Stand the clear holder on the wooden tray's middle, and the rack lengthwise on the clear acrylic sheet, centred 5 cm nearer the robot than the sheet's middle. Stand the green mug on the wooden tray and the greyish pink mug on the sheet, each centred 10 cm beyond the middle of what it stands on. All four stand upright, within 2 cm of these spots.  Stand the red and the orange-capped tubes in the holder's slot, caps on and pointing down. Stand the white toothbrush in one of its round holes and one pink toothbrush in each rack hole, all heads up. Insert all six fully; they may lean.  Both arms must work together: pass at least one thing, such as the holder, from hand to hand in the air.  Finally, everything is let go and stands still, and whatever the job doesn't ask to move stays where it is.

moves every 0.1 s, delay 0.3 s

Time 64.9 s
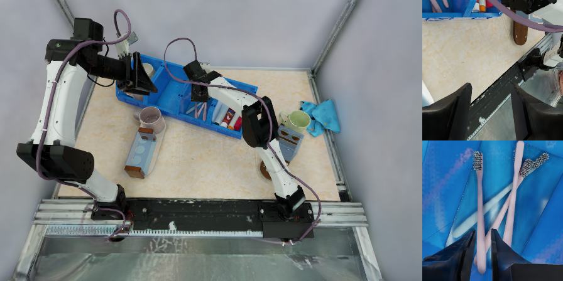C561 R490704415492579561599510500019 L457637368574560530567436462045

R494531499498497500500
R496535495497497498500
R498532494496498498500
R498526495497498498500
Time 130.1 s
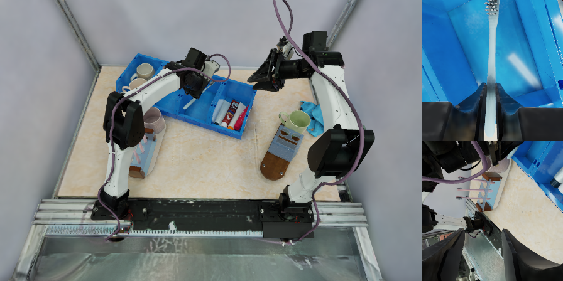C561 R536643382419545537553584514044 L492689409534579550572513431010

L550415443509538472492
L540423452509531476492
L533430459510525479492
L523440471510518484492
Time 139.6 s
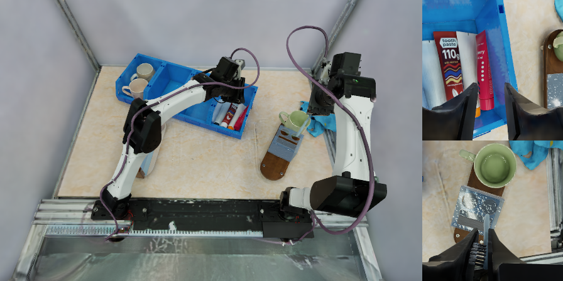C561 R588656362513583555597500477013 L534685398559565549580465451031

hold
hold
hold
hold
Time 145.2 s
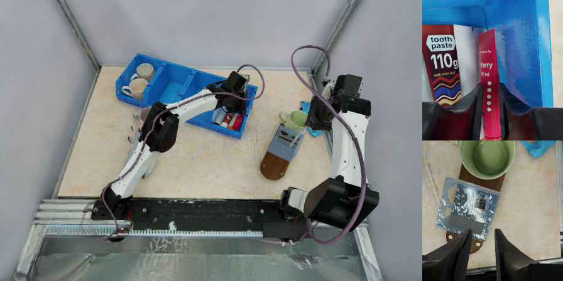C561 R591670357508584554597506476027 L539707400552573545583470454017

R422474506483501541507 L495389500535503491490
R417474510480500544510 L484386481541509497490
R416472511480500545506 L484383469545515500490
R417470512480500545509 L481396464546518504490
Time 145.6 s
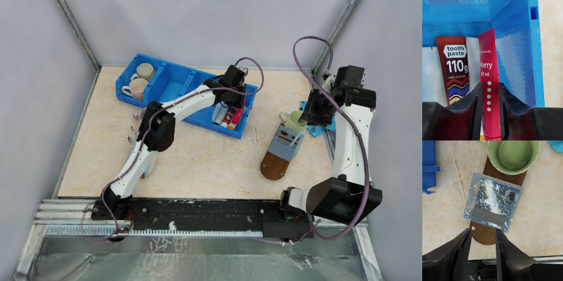C561 R581662359493585552594522476031 L536699403551569551584473454017

R417467513480499545505 L477412464545518508490
R421470513481498541508 L473426468544517511490
R425473512481497537505 L471435468543517513490
R439481507483496529506 L471436466541516512490
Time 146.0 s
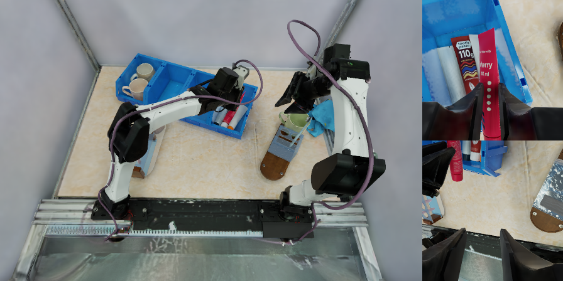C561 R559653366459581541580554474041 L529679390557555561576494435017

R451486505487496522500 L472433463539515509490
R470492503491498515500 L478433468532512503490
R482496502494499509500 L482437475527509499490
R489498502496499506500 L489449489519504496490
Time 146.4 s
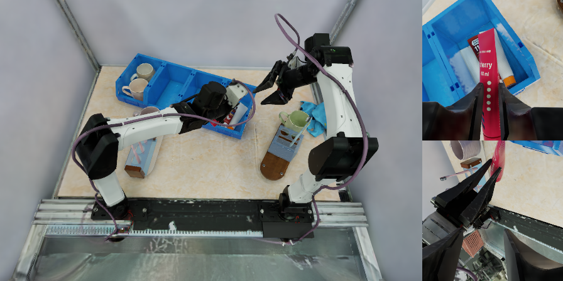C561 R541646370436570530563571469048 L521672377561546564561524424017

R492501502496499504500 L494463498513501496490
R492502502497499504500 L497472503509499496490
R493503502497499503500 L499476504507499495490
R493503502497499503500 L499476503506499495490
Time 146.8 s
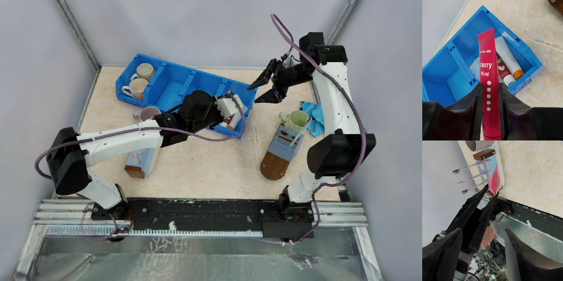C561 R536644370429565526556575466049 L515660367568535565549545425017

R495504501498499502500 L499476503506499494490
R497503500 L499477503505499495490
R499502500 L499479502505499495490
R500503499 L499484501503500496490
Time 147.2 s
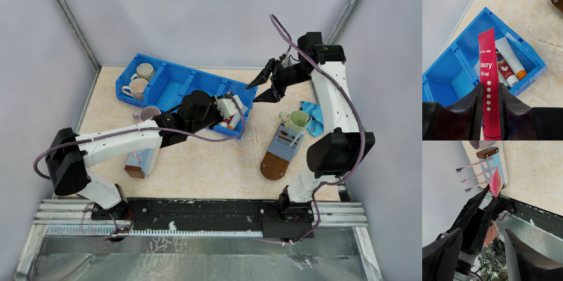C561 R534644370427563525554576465049 L515659367568533565548547426017

R501503498 L500490501502500497490
R501503498 L501497500
R501502498
L501503500
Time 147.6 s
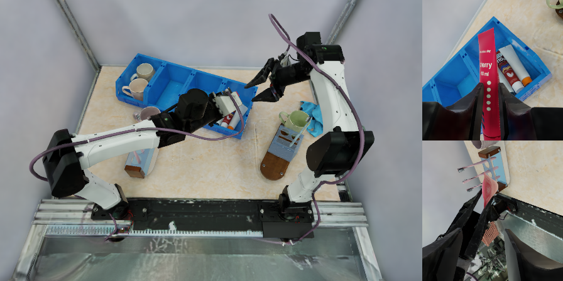C561 R534644371426563525554577465049 L514654367569527567551548429017

L501503500
L501503500
L500503500
L500503500
L501503500
L500503500
L500503500
L500503500
L500503500
L500503500
L500503500
L500503500
L500503500
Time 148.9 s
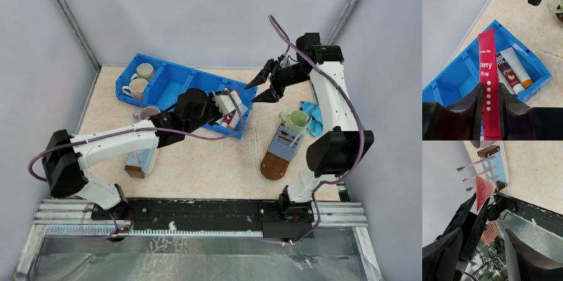C561 R534644371426563524554577464049 L514653368569526568552548429017

R490505509501498496500 L500503500
R480510517502495493500 L500503500
R471516521503495493500 L500503500
R468519525503496494500 L500502500
R472521522503499496494 L500502500
R475521520503501497494 L500502500
R477523514501501498492 L500502500
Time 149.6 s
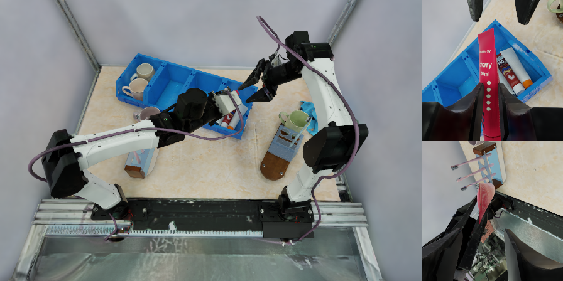C561 R527647372427566518559574468049 L514653368569526568552548429017

R478526508499501497500 L500502500
R485519508
R491512509
R496506511502502499460
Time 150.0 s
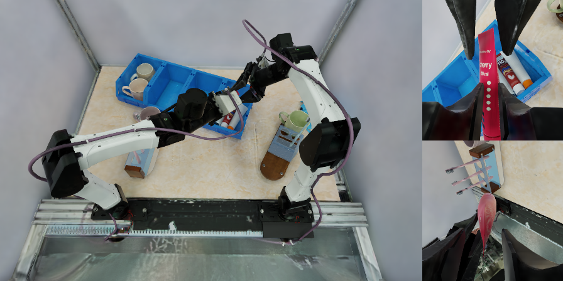C561 R520653374428567516561573470042 L514653368569526568551548429017

R498505511502502499460
R498506510501502499472
R498505509501502499484
R498505509501502499484
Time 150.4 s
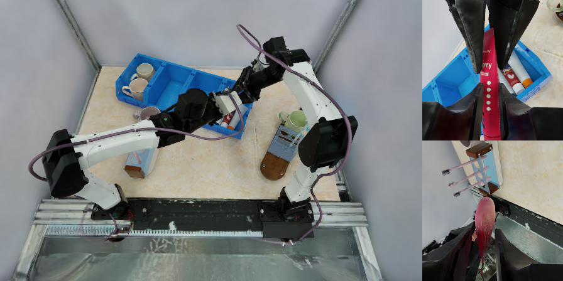C561 R517655374428568515562572470023 L514654368569527568551548429017

R498505509501502499484
R499504508 L501499500500500500522
R500503507 L502498499500501500522
R501501506 L502497498500501499520
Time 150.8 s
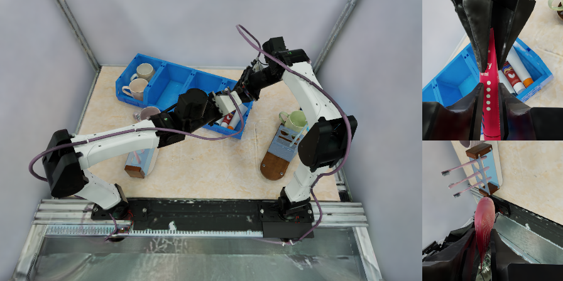C561 R517656374428568515562572469017 L514654368568527568552548429017

R501498499 L502498498
R500495494 L502498498
R500495493 L502498498
R500495493 L502498499
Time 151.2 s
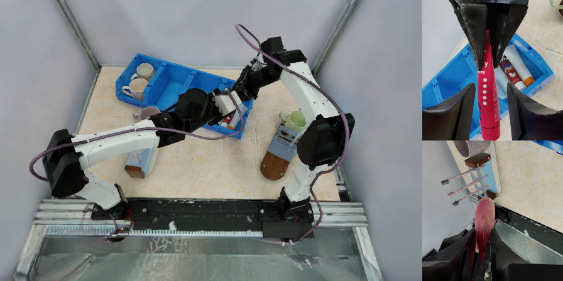C561 R517658377430569519563572469017 L514654368568527568552548429037

R500495493 L487502489498499502500
R500495494 L473507479497498505500
R520502487505494493490 L464495464494498499500
R540509481512490485490 L458484455492498493500
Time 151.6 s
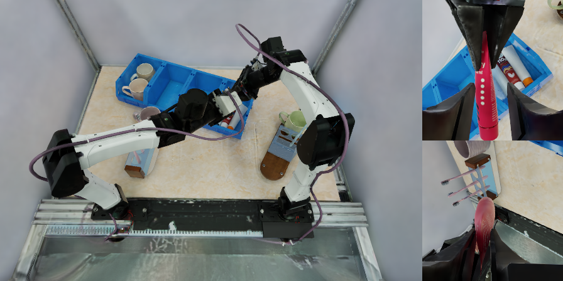C561 R517658377430569519563572469017 L514654368568527568551548429037

R561507475520488478490 L473492475485493488500
R578503474525489473490 L490511498479489488500
R584498473529488471490 L511545526470485492500
R586498474530487469490 L525564541464484495500
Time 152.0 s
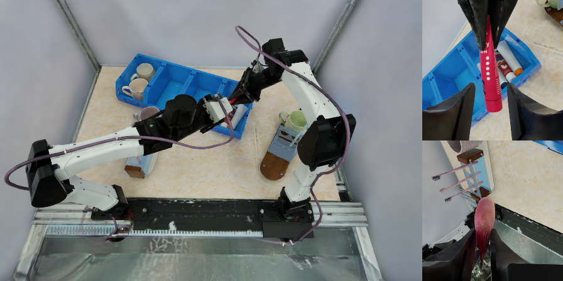C561 R521660374433572517568569474017 L507649357572526565551543426037

R585502474529486468490 L530566549462483495506
R584504475529486468490 L530559547462483492506
R583503477527487468490 L532547544465484489506
R582501477527489469490 L533545543465484489500
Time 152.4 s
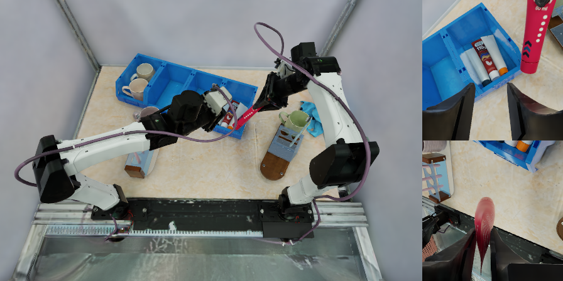C561 R544657365449579533583555496017 L511659363566537565563520425038

R577500482524494472490 L530550544468485492500
R573503486520499475490 L527554544469486494500
R552511491513499482490 L518549536476489496500
R534518495508499488490 L511541529482491498500
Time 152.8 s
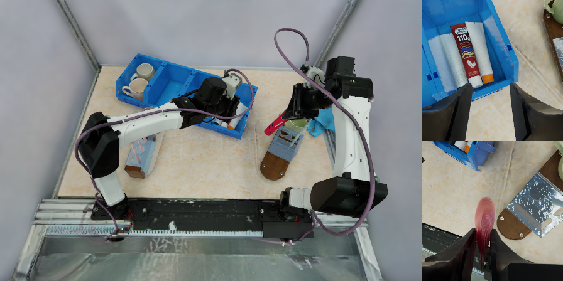C561 R568656356467579551594531512017 L524674378560553560574491434044

R516516501504496492490 L502524515488494499500
R509508505504496495490 L499509508493496500500
R507498509505497495490 L495502503496497500500
R507497510505498496490 L494500503497498501500
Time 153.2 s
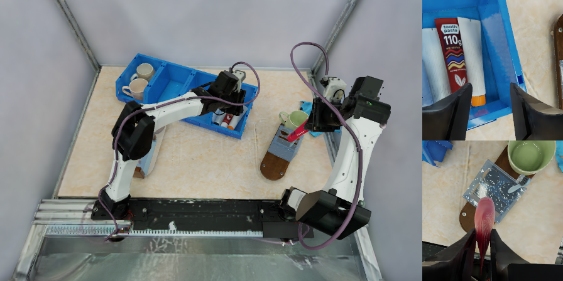C561 R583660349481578560598515510017 L532689390556563554580475445044

R507497508504499497490 L493503503498498501500
R506498508503499497490 L493503503498498501500
R506498506503499497490 L493503504
R504499505 L494502503
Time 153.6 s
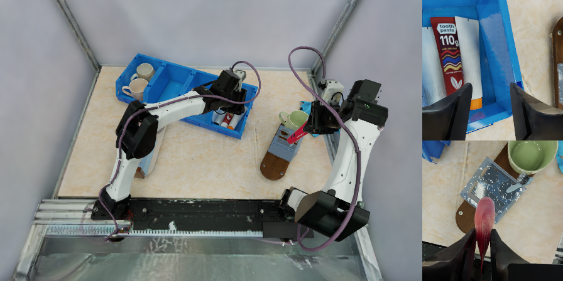C561 R583662349481578560598513513017 L533690390556564552580472447044

R503500503 L496502502
R502501501
hold
hold
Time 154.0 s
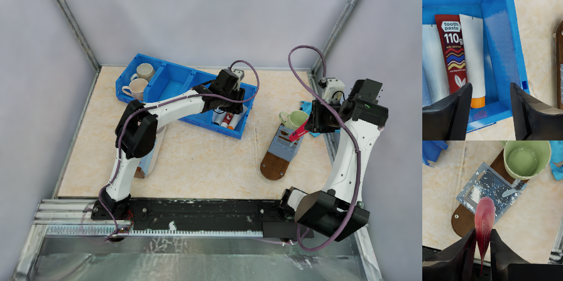C561 R584661351482576562598510515017 L531690391555565552581472449044

hold
R500502499
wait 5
R499504500495500500490 L503514502499502502500
R498508500491499500490 L505529503498503503500
R497512500491500499490 L507544504496504505500
R496512499494500499490 L507554503495504506500
R496509498 L509544502497504504500
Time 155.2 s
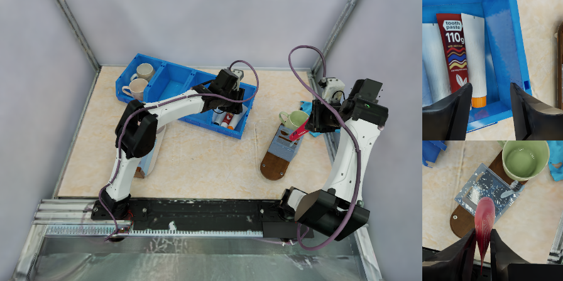C561 R585662351483577561598511515017 L531692392555566552582472449044

R496511499 L510530501500503501500
R496511500 L511516500502503499500
R496513502 L510511501503502498500
R495517501 L508514499503502499500
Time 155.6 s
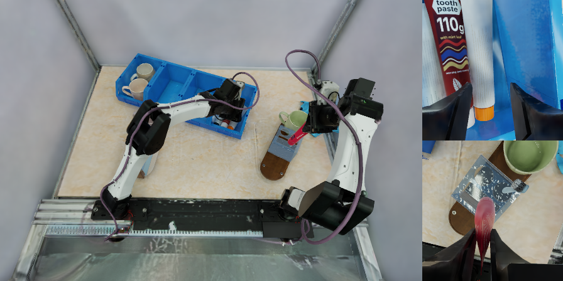C561 R584666351482581555598512515017 L532708391550573546583475450044

R494520500497499501490 L508518496
R495519499496499501490 L507521494
R496518498494500501490 L507524491
R496517497494500502490 L505529486
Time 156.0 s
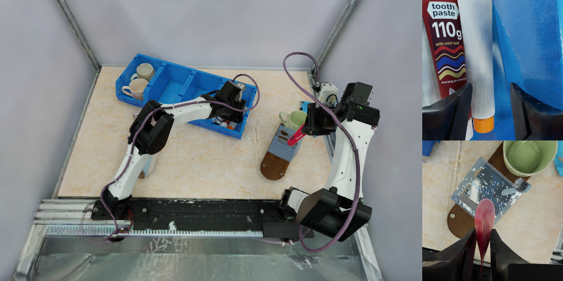C561 R584667351484579559598509515017 L534710393552571547582474449044

R496517496493500502490 L502534481498502503500
R496517495493500502490 L501532480497503504500
R497518494492500502490 L501529479496503504500
R497517494492500502490 L499528480495503505500
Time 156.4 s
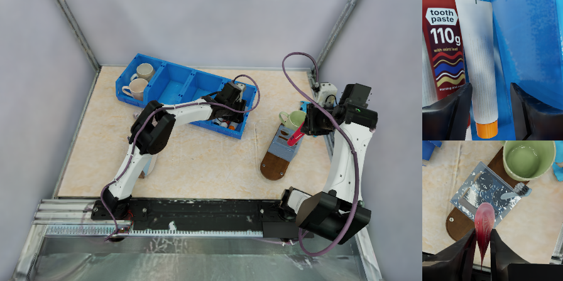C561 R584667352484577561598508515017 L535711394553569549582473449044

R496517494492500502490 L499528481495503505500
R497517494492500502490 L498527481495503505492
R496517494492500502490 L498526481495503505492
R497517494492500502490 L498524483495503505494
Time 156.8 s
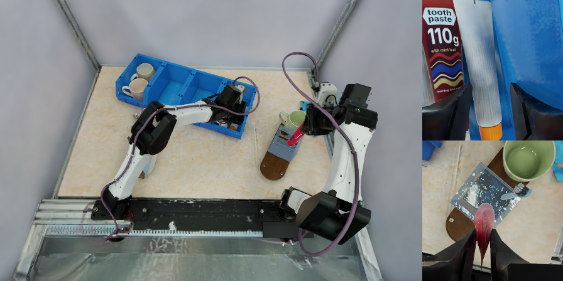C561 R583667352484577561598508515017 L536713394554568550582474448044

R497517494492500502490 L498516490497502503500
R497517494492500502490 L497511495497501502500
R497517494492500502490 L496511495497501502500
R496517494492500502490 L497511494497501502500
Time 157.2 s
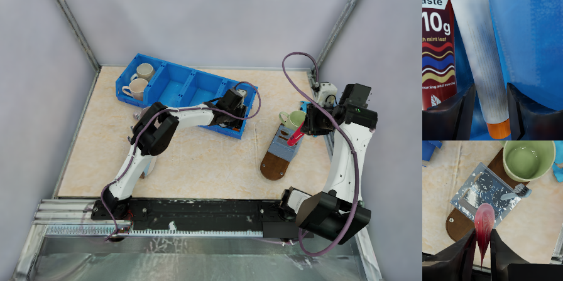C561 R583667352484577561598508515017 L536716390553570548581475447036

R496517494492500502490 L496511495497501502464
R497518494492500502490 L496511495497501502464
R497517494492500502490 L497511494497501502470
R497517494492500502490 L497510494497501502472
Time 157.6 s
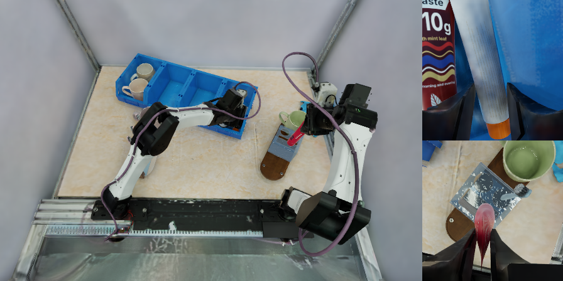C561 R583667352484577561598508515017 L536716390553570548581475447036

R497517494492500502490 L497510494497501502472
R497517494492500502490 L497510494497501502472
R497517494492500501490 L497510494497501502490
R497518494492500502490 L497510495497501502490
R497517494492500502490 L497510494497501502490
R497517493492500502490 L497510494497501502490
R497517493492500501490 L497510494497501502490
R496518493492500502490 L497510494497501502490
R497518493492500502490 L497510494497501502490
R497518493492500502490 L497510494497501502490
R497518493492500502490 L497510494497501502490
R497518493492500502490 L497510494497501502490
R497518493492500502490 L497510494497501502490
R496517493492500502490 L497510494497501502490
R497510490490500502490 L497510494497501502490
R497504486489500503490 L497510494497501502490
R498497486490500502490 L497510494497501502490
R499490485490500502490 L497510494497501502490
R499486486492500501490 L497510494497501502490
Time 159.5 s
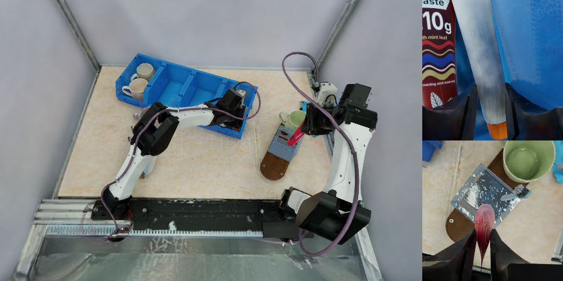C561 R583667353484577562598509516017 L536717390553570548581475448029

R501482488495501500490 L497510494497501502490
R502483493 L497510494497501502490
R502486496 L497510494497502502490
R501490497 L497510494497502502490
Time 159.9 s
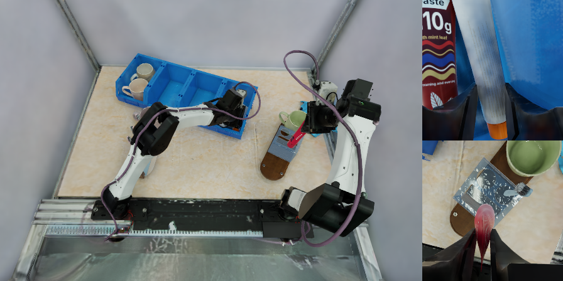C561 R583667352481581556598512515017 L536717390553570548582475448029

R501491497 L497510494497501502490
R502491498 L498510494497501502490
R502491499 L497510494497501502490
R502492499 L497510494497501502490
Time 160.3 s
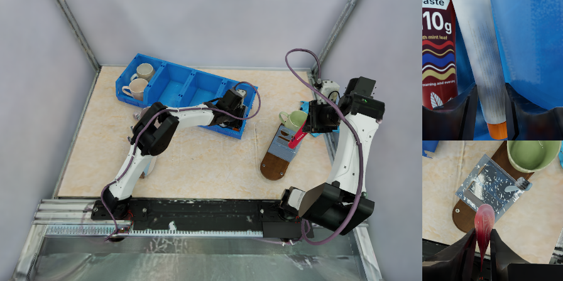C561 R583665350481582555598513514017 L536717390553570548582475448029

R501495500 L497510494497502502490
R501498499 L497510494497502502490
L497510494497501502490
L498510494497501502490
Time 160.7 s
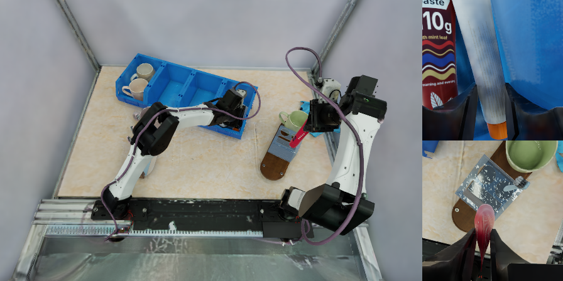C561 R584663350482581555598512515017 L536717390553570549582475448029

L497510494497502502490
L497510494497502502490
L497510494497502502490
R500502502508501501490 L498510494497502502490
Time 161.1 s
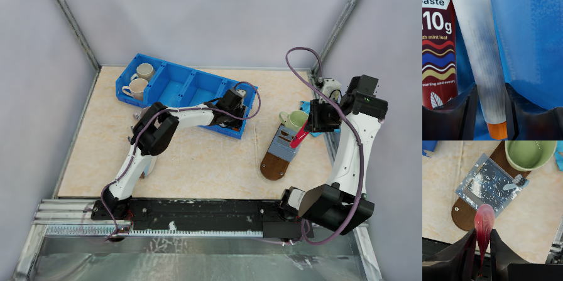C561 R584663350482582555598511514017 L536717390553570549582475448029

R501505504516502502490 L498510494497502502490
R499509504515501502490 L498510494498502502490
R494513505512499503490 L497510494497502502490
R492513510507497503490 L497510494497502502490
R493518511504497503490 L498510494497502502490
R494519509503497503490 L498510494497502502490
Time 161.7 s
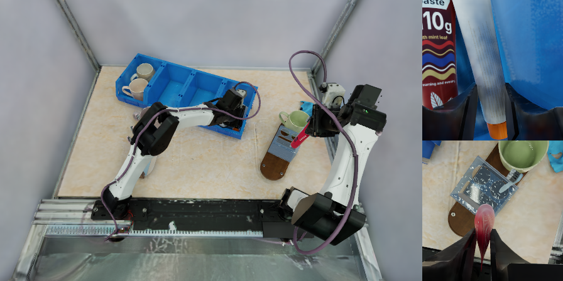C561 R585664348485577562599510511017 L536717390553570549582475448029

R493518507503497502490 L498510494497502502490
R490518505502497503490 L497510494497502502490
R489517503502497503490 L497510494497502502490
R489513503502497503490 L498510494497502502490
